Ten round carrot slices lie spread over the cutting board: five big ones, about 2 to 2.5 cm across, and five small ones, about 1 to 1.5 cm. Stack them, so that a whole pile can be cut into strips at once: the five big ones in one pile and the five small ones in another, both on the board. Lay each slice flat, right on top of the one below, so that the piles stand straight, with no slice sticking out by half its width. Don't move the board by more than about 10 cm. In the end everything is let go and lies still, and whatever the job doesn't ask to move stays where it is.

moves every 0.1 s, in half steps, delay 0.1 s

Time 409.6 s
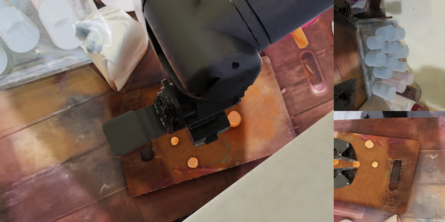C579 R511696281500600499458500591010e564589311 L414664276494559580600498509093e464653169

R502500453
R501502469
R501504475
R501506477
R502508473
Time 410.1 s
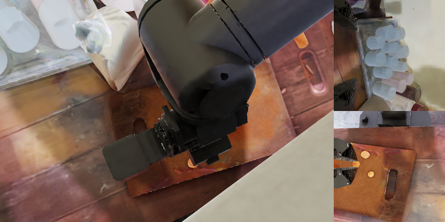C579 R511696274500600500458500591010e561589310 L414664276494559580600498509093e464653169

R501506477
R502504482
R500504485
R500506485
R500508485
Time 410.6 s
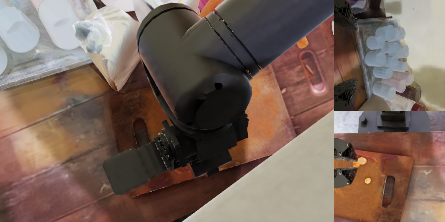C579 R511697271500600500458500591010e559590309 L414664276494559580600498509093e464653169

R502508486
R501506490
R500504494e504514499
R499502496e504512499
hold
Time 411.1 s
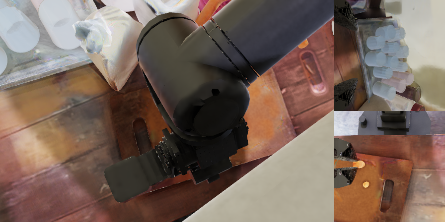C579 R511698269500600500457500590010e559592309 L414664276494559580600498509093e464653169

hold
hold
R498504499
R498508499
R500510500
R503506499500500500518
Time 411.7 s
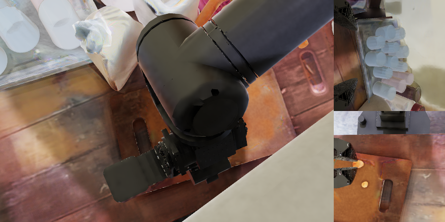C579 R511699269499600500457500590010e559593309 L414664276494559580600498509093e464653169

R503504497500500500518
R501502496500500500515
R503502497500500500506
hold
R503500497
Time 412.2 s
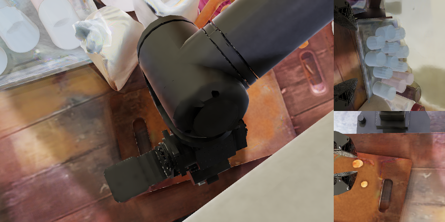C579 R511699269499600501457499591027e559594309 L414664276494559580600498509093e464653169

hold
hold
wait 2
R500488500
R500476500
R487476515500512500500
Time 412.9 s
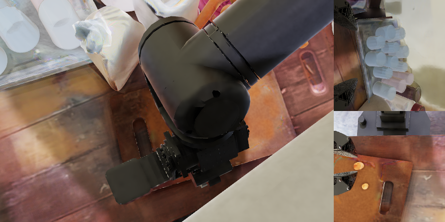C579 R512699268500600500458500591028e559593309 L414664276494559580600498509093e464653169

R477482528500524500500
R467490538501530503500
R468496536501530503500
R480498525502518501500
R485506521502514501500
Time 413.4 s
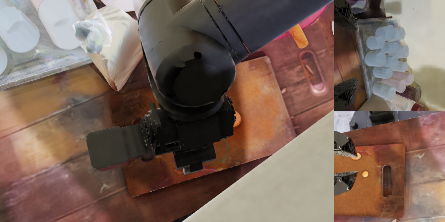C579 R506695273499600499476500597028e560591309 L414664276494559580600498509093e464653169

R487514515500516500500e503524497
R490518513500516500500e503530497
R491514508498512499500
R492508506500508500500
R492506504500508500500
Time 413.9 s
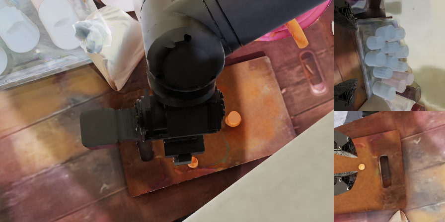C579 R504698277499600500488500599028e560595309 L414664276494559580600498509093e464653169

R496508501500510500500
R497512503500512500500e507522498
R497512503500512500500e509526497
R497510501500512500500
R496506501500508500500
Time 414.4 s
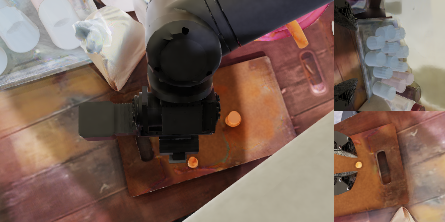C579 R503701277499600500497499600028e561598309 L414664276494559580600498509093e464653169

R497502501
hold
hold
hold
R497506501
R499510502
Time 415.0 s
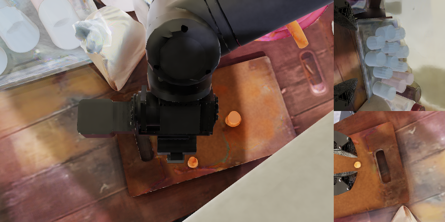C579 R503701278499600500499500600028e561599308 L414664276494559580600498509093e464653169

R500512500
R500510500
R500506500
R500506500e505516497
R498504499500500500480e505518497
